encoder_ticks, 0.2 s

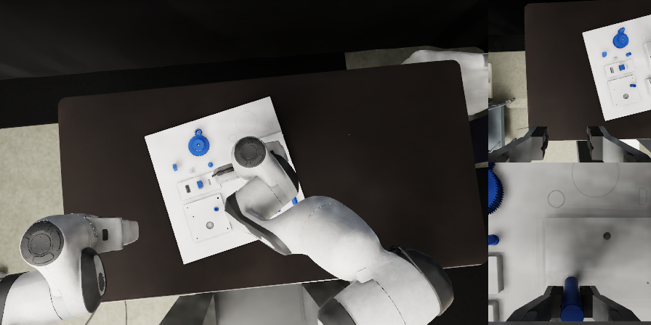R joints 13 32 12 -121 -13 149 67, 506 -8 54, -5 -2 -100, 22 -98 1, 15. L joints 1 -24 13 -151 8 128 55, 381 350 292, 1 2 -100, -3 -100 -2, 37. Camera 402 23 1285, 10 -1 -99, -10 -99 0
2190,2412,2188,667,1905,3747,2805,15,2064,1770,2196,330,2136,3499,2678,37

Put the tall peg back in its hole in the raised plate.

2194,2414,2184,661,1899,3764,2810,9,2064,1770,2196,330,2136,3499,2678,36
